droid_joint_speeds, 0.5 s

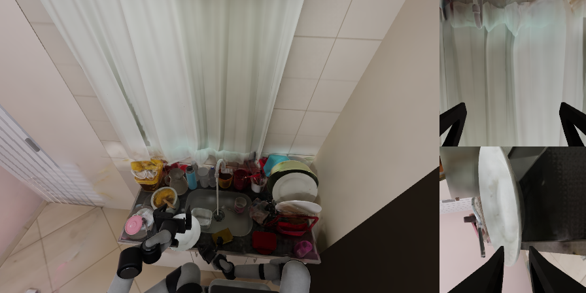R joints -19 16 -92 -90 117 -34 1, 284 195 56, 54 73 -43, -24 -35 -90, 24. L joints 35 69 127 -140 9 -66 -69, 274 250 555, 94 -2 -35, 1 100 -1, 89. Camera -64 71 1277, 68 4 -73, 8 -100 2

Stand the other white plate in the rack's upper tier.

[0.11, -0.17, 0.13, 0.26, -0.06, 0.13, 0.00, 0.74, 0.00, 0.00, 0.00, 0.00, 0.00, 0.00, 0.00, 0.01]
